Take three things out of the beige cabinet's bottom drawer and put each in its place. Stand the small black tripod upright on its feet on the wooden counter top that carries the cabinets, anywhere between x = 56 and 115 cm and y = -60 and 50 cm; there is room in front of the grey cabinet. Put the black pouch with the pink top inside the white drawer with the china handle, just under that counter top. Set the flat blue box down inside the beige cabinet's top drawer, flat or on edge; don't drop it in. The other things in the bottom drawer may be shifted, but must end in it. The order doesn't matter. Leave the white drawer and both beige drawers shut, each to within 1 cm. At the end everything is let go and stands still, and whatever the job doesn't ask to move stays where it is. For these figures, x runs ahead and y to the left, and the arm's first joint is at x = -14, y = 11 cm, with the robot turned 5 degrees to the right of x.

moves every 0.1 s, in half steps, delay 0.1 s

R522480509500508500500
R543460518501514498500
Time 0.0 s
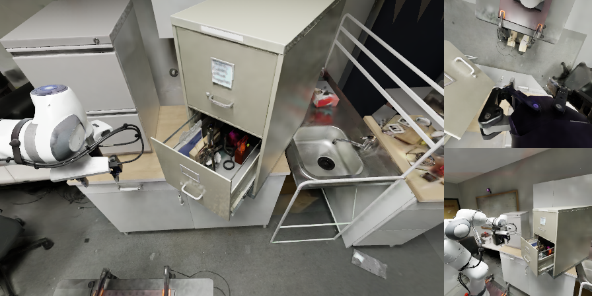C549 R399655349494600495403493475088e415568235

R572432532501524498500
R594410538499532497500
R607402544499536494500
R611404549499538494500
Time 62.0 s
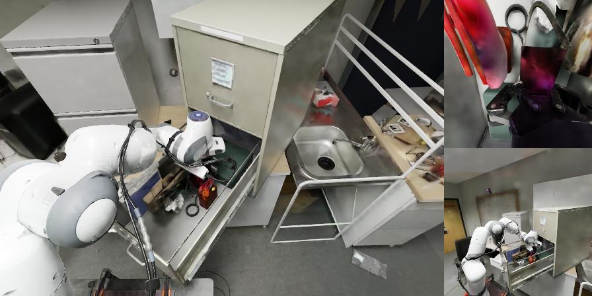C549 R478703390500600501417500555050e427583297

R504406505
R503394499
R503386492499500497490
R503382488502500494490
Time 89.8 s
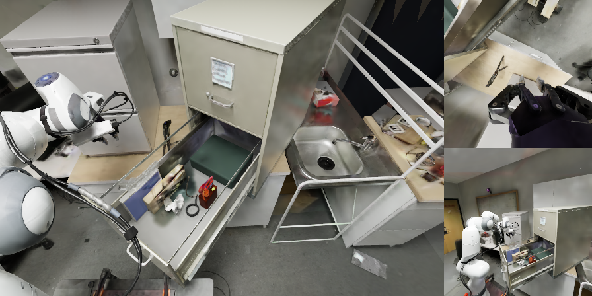C549 R383664410507597525410517460041e406573281

R583372481490472489500
R582372483490472489500
R582372483490472489500
R580374486491472487500
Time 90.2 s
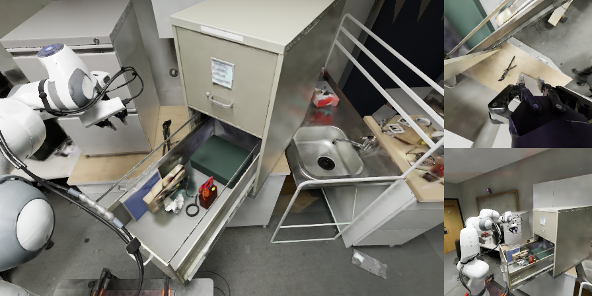C549 R399644412509597524414520453041e409572278

R580376486491472487500
R580380486489472488500
R587390482489474488500
R592402482490474489500
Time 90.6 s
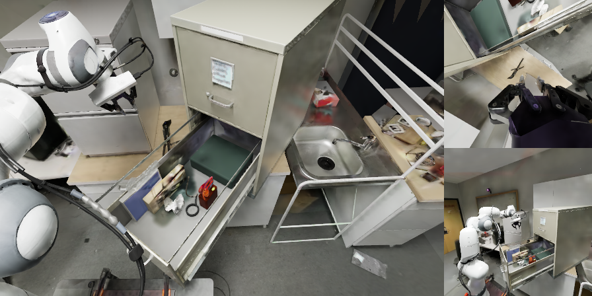C549 R413625413512596524420524446041e412571277

R588426480496476483500
R582448479502478478500
R575462474506480475500
R575472467511480471500
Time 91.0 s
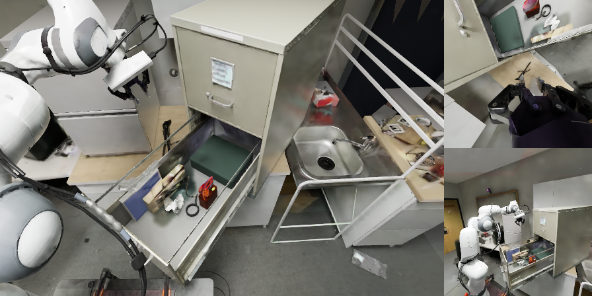C549 R429613413517595526425530441041e414571277

R578476459515480469500
R581484447516480467500
R555494447512482474500
R554500442512482474500
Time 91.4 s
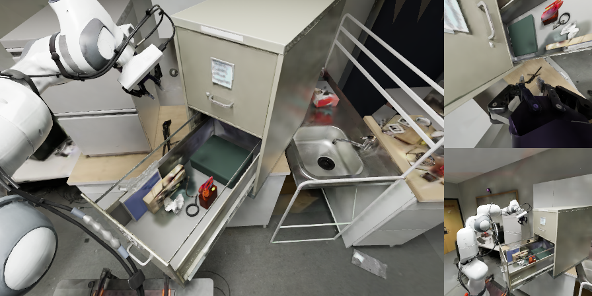C549 R443609412528590535432544442041e415570271

R556504441513482473500
R567506438514482471500
R551508442511482476500
R552508441512482474500
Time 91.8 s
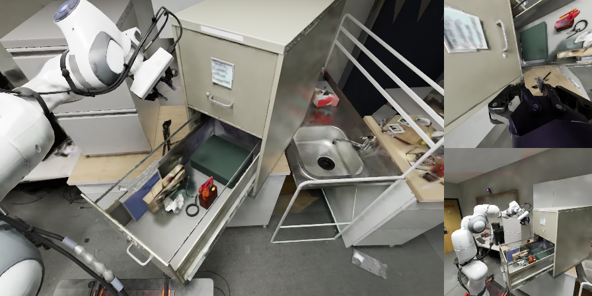C549 R455607409536583543438556444041e417568263

R555504443513480473500
R562504442515480469500
R546508446509482475500
R546508446510482473500
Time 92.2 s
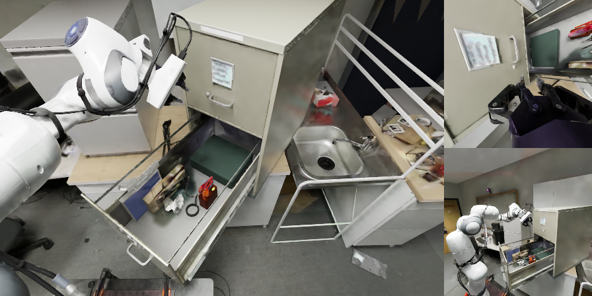C549 R467606405543575551447566448041e418567256

R548506447511482471500
R556504448515482469500
R534508453509484478500
R532516461509484478500
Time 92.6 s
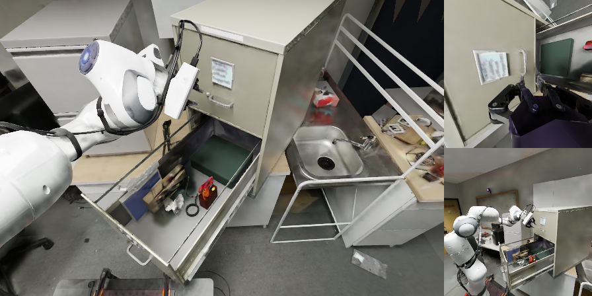C549 R480605401549565558457576452041e419567250

R530518472511484476500
R530530490507486481500
R527542505503490488500
R517548522498492492500
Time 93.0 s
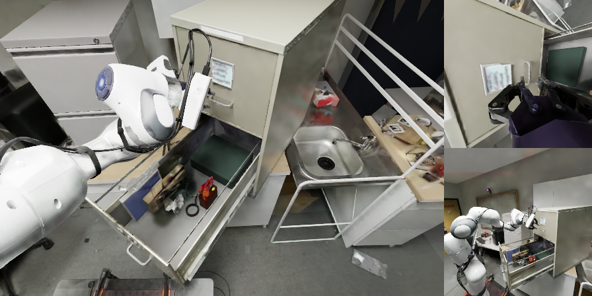C549 R489607399552557564465582455041e419567249

R507546533497492493500
R502538534497492493500
R496524528497492493500
R497516524497494493500
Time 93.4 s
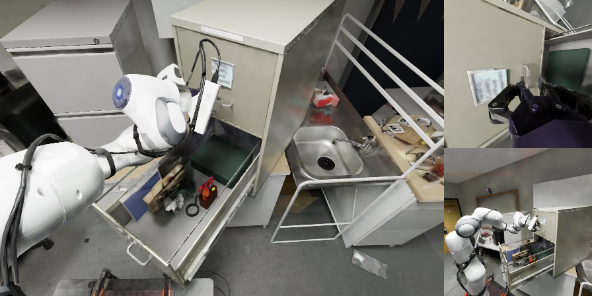C549 R493613402552557564466582455041e421567254

R494512520499494494500
R493510519499494494500
R490510515499494494500
R490510515499494494500
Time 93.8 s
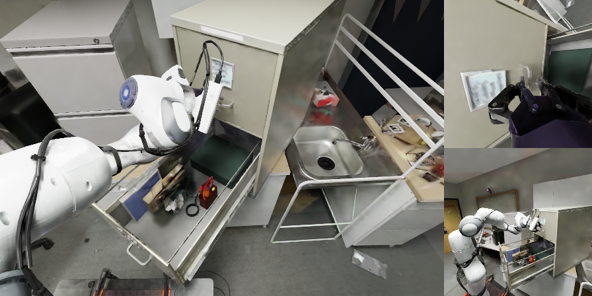C549 R495615405552557564466582455041e422567258

R490512515499494494500
R492512516499494494500
R490512515499492494500
R488510511497492493500
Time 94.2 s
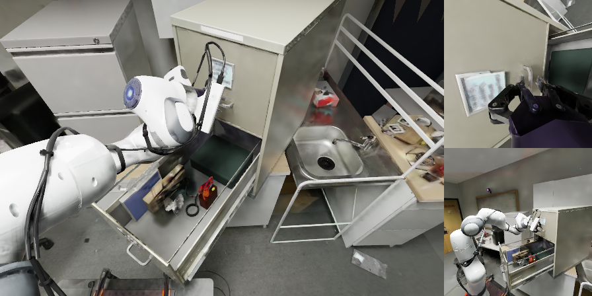C549 R497616406552556564466583455041e422568260

R486506508496494495500
R482504505496494495500
R482502503498494496500
R480502502498494496500
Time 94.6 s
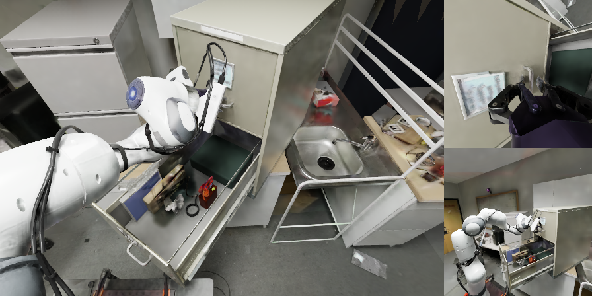C549 R497617407552556564466583455041e422568262

R480504502498494496500
R480504502498494496500
R483504501498494496500
R488504497498496496500
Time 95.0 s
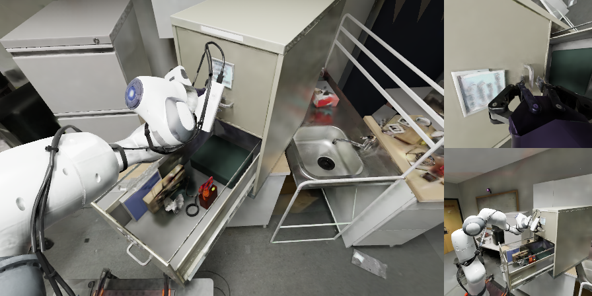C549 R496617408552556565467583454041e422568262

R494504494
R498504492
R500502493
R500500493
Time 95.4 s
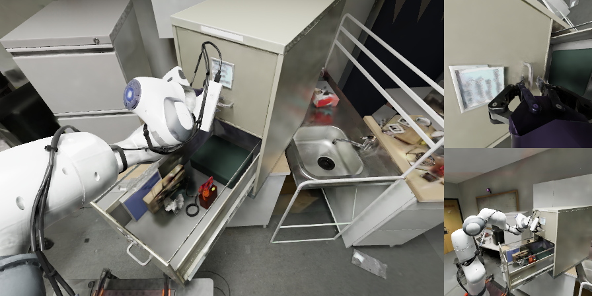C549 R495617408552556565469583453041e422568262

R499498494
R496496495
R496496495
R498498496
hold
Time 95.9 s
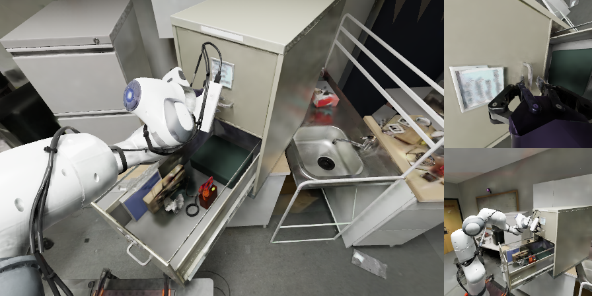C549 R495617408552556565469583453041e422568261

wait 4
R502502504
R506504506
R506504506
R506504506
R506504506500500500460
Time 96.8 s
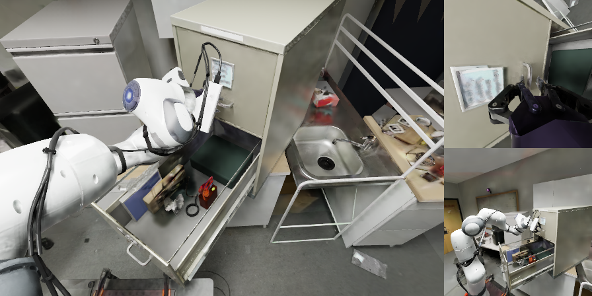C549 R495617407551556565469583453041e422568261

R506504506500500500460
R505504508500500500463
R503504507500500500472
R503502507500500500481
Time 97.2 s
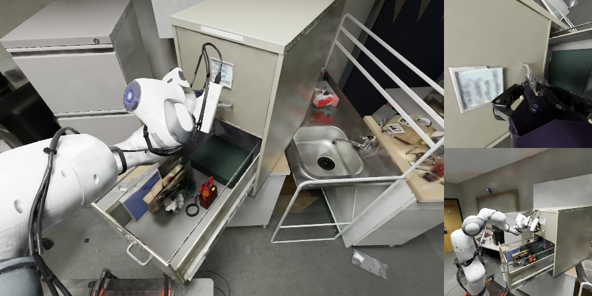C549 R495617407552556565469583453016e422568261

R501506503499500502489
R501506503499500502489
R501506503499500502489
R501506503
R501506503
R501506503
R501506503
R492506490
R483506475
R470506455
R458506436
R441506410
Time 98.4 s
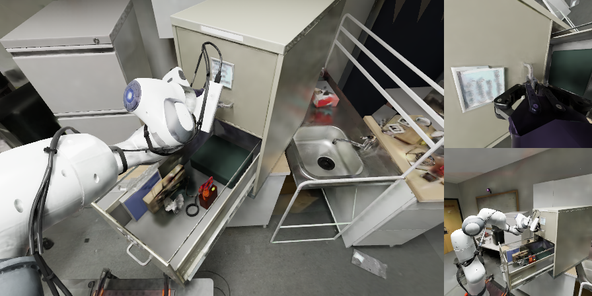C549 R495617407552555565470583454012e422568260

R427506390
R423506385
R419506378
R416506371
